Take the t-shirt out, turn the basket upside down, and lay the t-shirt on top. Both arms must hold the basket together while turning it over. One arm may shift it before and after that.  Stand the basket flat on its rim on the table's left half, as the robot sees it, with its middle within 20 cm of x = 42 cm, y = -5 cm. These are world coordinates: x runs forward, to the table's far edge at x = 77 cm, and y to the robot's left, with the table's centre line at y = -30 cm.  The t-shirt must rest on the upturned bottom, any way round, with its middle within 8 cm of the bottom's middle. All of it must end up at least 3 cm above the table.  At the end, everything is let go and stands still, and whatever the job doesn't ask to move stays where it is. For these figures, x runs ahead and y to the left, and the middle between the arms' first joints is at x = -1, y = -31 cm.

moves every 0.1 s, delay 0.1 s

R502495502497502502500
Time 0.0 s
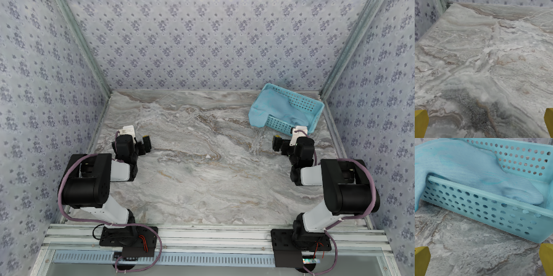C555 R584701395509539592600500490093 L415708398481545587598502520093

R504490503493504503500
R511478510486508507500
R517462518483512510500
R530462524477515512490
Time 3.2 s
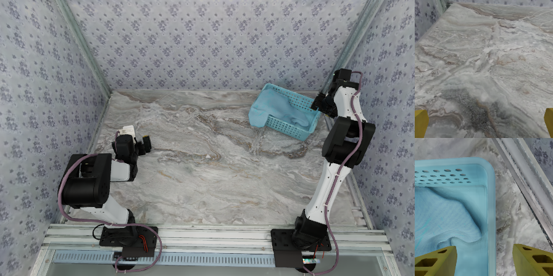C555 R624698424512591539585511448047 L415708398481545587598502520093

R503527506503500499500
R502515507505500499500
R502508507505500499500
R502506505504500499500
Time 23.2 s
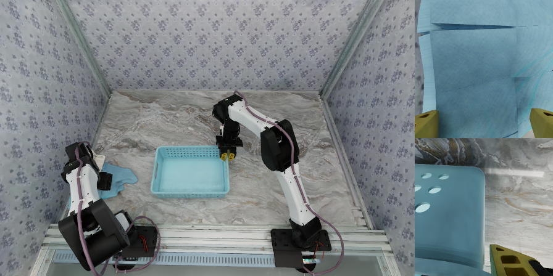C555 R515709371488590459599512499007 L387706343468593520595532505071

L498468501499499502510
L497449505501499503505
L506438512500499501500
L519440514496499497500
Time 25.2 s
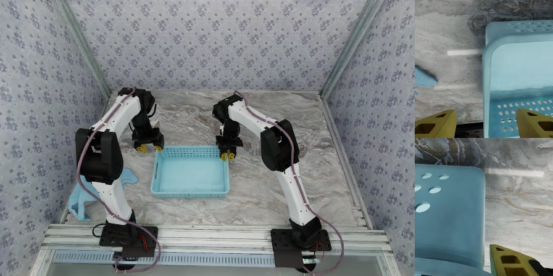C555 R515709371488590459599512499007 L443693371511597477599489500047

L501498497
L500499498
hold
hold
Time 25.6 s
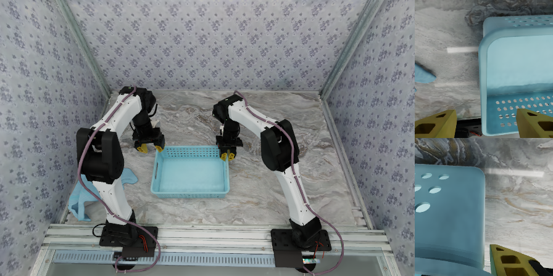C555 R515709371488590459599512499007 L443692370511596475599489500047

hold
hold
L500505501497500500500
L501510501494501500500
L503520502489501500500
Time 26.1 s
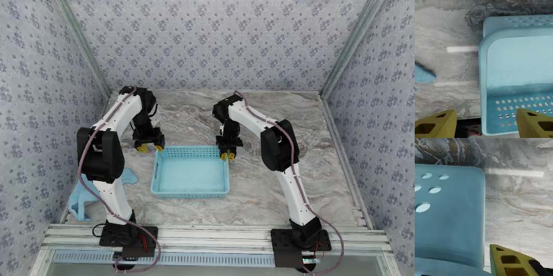C555 R515709371488590459599512499007 L443693370511596474599489500047

L504527501486502499500
L504530499489502499500
L503530497493502499500
L502522497498502499500
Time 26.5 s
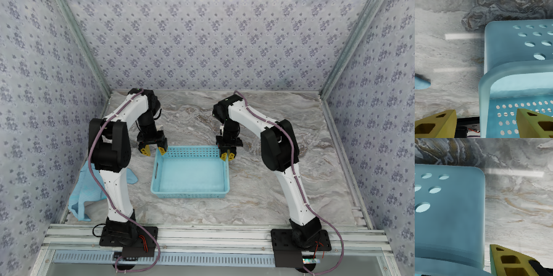C555 R515709371488590459599512499007 L444701371510592462599490501047

L501521497
L500518498
L500514498
L500511498500502499467
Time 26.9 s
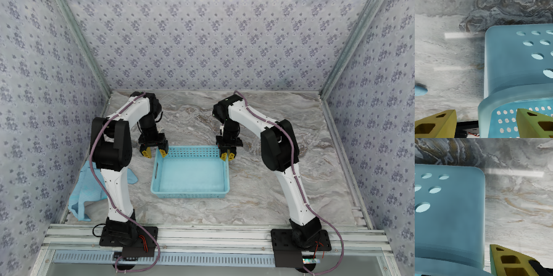C555 R515709371488590459599512499007 L445704371510592461599490501047

L500509497499502499467
L500508496499502499483
L500508496
L500507497
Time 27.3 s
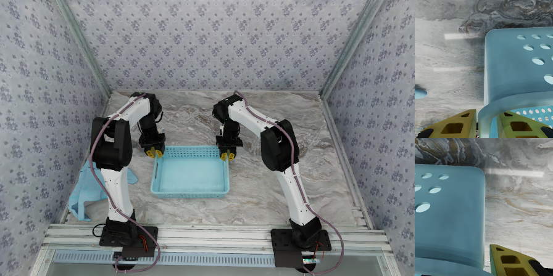C555 R515709371488590459599512499007 L445706371510592461599490501014

L500504499
L500502500
hold
hold
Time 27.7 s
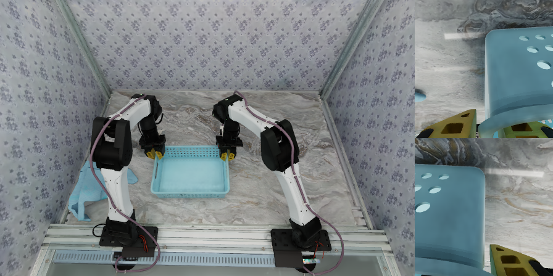C555 R515709371488590459599512499007 L445707371510591461599489500014

hold
hold
R500497501 L500497500500500500493
R500495502502500500493 L500495501501500500493
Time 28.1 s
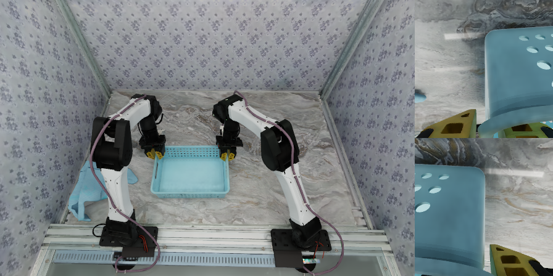C555 R515709371488590459599512499007 L445707371510591461599489499012

R498479508508500500493 L498480508507500500490
R497464513513500500493 L497466514513500500492
R495448524523501501493 L495450525522501501493
R493438532530502502493 L491436533530501501493
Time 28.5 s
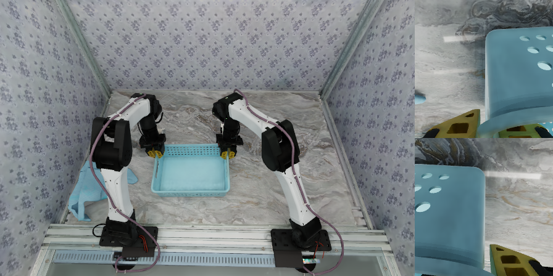C555 R516705373490593464600510499007 L445705373511593465599487499008

R488437536536502504493 L486431536536501503493
R484441539539501504493 L483433538539501503493
R481449544541501505493 L481440543542501504493
R478454551544500505493 L478444551545501504493
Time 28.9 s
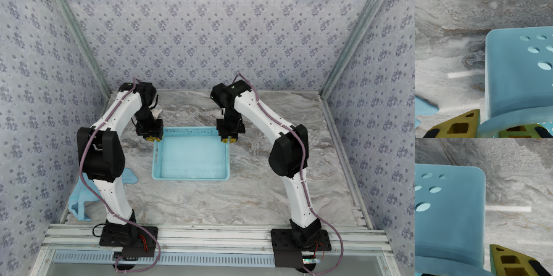C555 R516687382494600497600506499007 L446690384515599497599485492008

R476459557546499504493 L477449556547501504493
R476462559547499504493 L476452558548500504493
R475465561547500503493 L476454560548500504493
R475464563549500503493 L476453562550500504493
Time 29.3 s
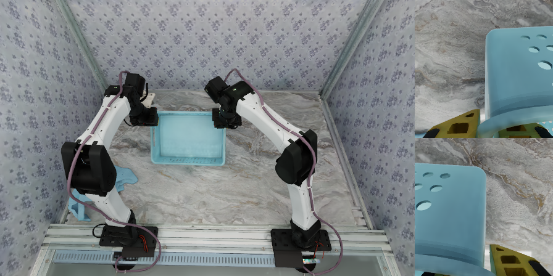C555 R513677394495594535600504501007 L442681397517592534598487486008

R474463565550499503493 L476452563550500503493
R475461564550499502493 L476450563551500503493
R476457563551500502493 L477447562552500502493
R476453560551500501493 L477444560552500502493
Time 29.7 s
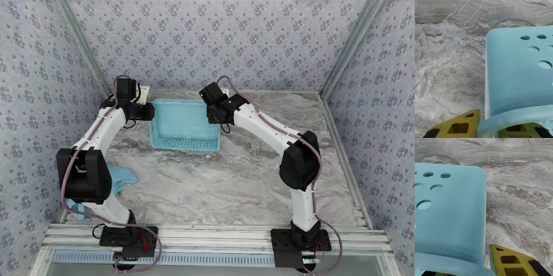C555 R509676405497579562600502502007 L438680410519577560598491482008

R477452555550500501493 L478443555552500502493
R479452552550500501493 L479442553551500502493
R479458548548500501493 L481448550549500501493
R479465546546501502493 L481455547547500501493
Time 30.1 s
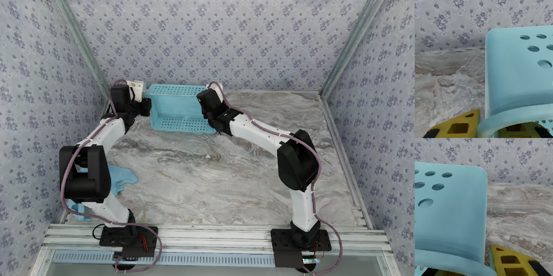C555 R505671420499547588600496502007 L434676426522546586597495478008

R479473541543500502493 L480462540545499501493
R480476536542499502493 L481464534544498501493
R483477530542498502493 L485464527543498501493
R485478525541497502493 L486464522543497502493
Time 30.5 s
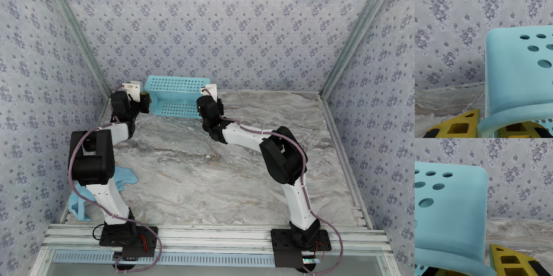C555 R501673430502520598600492500007 L430678438524519595597497476008

R488483517537497503493 L487469515538497502493
R489488511533497503493 L488475510534497502493
R490493505526497503493 L490481504527497502493
R490496503521497503493 L490486502523497501493
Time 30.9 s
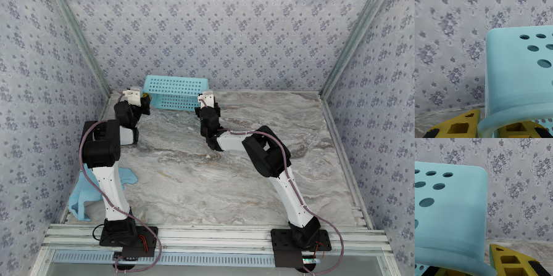C555 R498680436501499600600490499007 L428684445523499597597502477008

R490496500518497503493 L490486500519497501493
R490497499516497503493 L490488499517497501493
R491498496513497503505 L491490496514497501505
R492502494511497502500 L491495494512497501500
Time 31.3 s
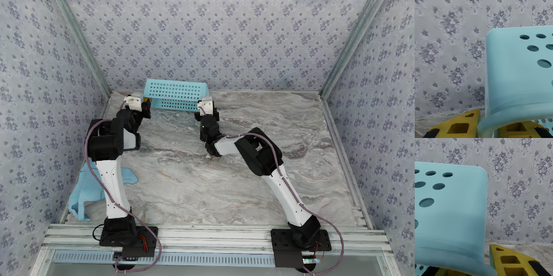C555 R497685437501491600600491498007 L427689445523491597597504477008

R493506489507498501507 L491500488507497501507
R491512482504498501500 L490505481503497502500
R491518475500498500500 L491512475498497503500
R490524470497498498500 L492518472494497504500
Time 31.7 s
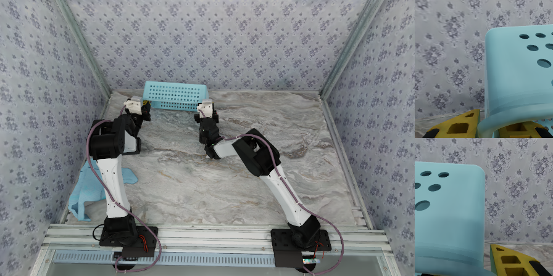C555 R497687435503489599600493496008 L426690442522486597597505478008

R490529469495498497500 L492522472491497505500
R489534468492498495500 L491526474489496505500
R489540470491498495500 L490532478488496504500
R489546473490498494500 L491538480488495504500
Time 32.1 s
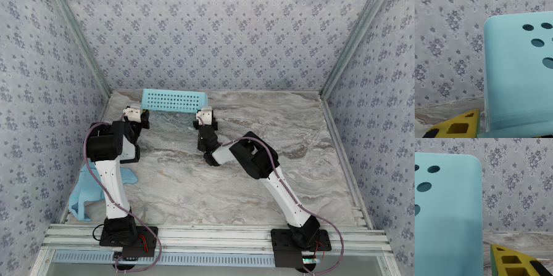C555 R497689428505490599600494494009 L426693434521489597598507479008

R490550476489498494500 L491543483487495504500
R490555478488498493500 L491549484486495503500
R490560479487499493508 L491554486485494504509
R491566479485499492500 L492560487484494504500
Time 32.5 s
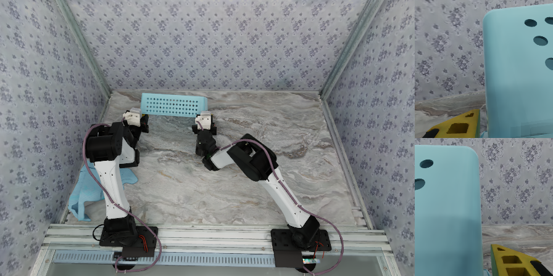C555 R496692423508492599600497492009 L425695430520491598598509481008

R491570478481499491514 L492565483481493504514
R492568479480498490500 L491562481479493503500
R493559471476498492496 L491546473478493503496
R496552464473499493490 L489511475484491504491
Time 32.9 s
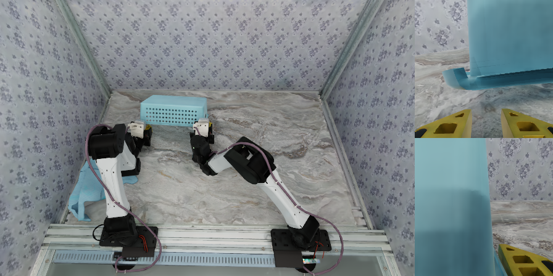C555 R494702419511504599599495489022 L424715423518513598598508481022

R497540456470500495500 L489493470484490505500
R496522453470501498500 L488490466481490506500
R498510459474501499500 L489485474485491506500
R501508468478501499500 L489484482488492505500
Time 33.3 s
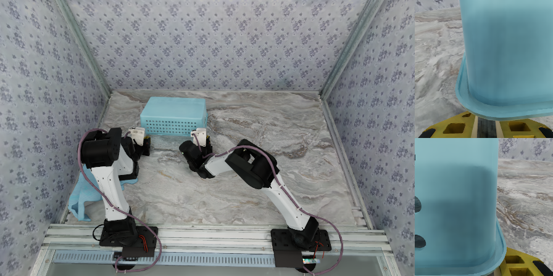C555 R493714407514532594599490489012 L423722410512539591598507483012

R501510481484499498500 L490488492493493504500
R500512488488497497500 L491488498498495504500
R496512491491495497500 L492486503503495503500
R493509494493494498500 L492482507506496503500
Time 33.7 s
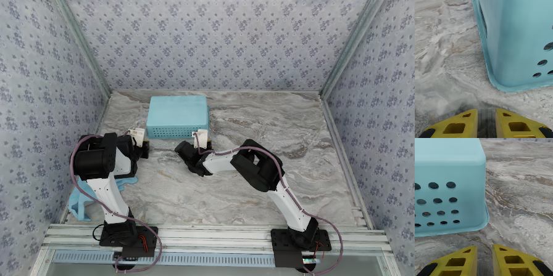C555 R495715401519542589598489484012 L422723404509552585599507485012

R490506496494494499500 L492477509508496503500
R489504496495494499500 L492476510509496503500
R490503497496494500500 L493476510509497503500
R492501498497495500500 L495480509508497502500
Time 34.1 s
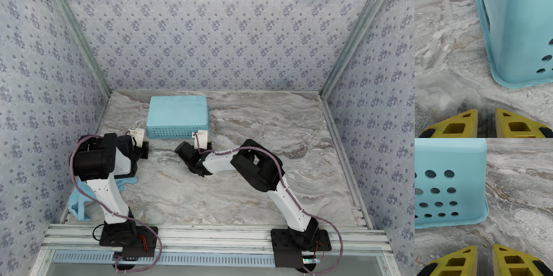C555 R495716401518545587598488486012 L422723404508552585599508486012

R495501499498497499500 L497485508506498501500
R497499500 L498490506504499501500
R499498500 L499493504
R499498500 L500494503
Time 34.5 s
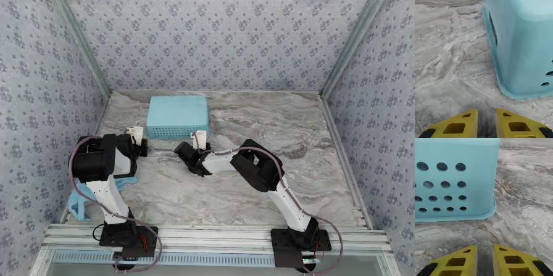C555 R493717400515548587599488490012 L420719406505548587599511489012

L500496503
L500498502
L500499502
hold
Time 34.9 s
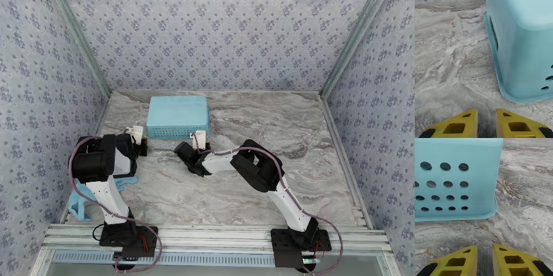C555 R492717400514548587599488490012 L420718406504547588599511489012

hold
hold
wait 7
R503499497 L501499495498499498505
R506498493 L501497491496497496505
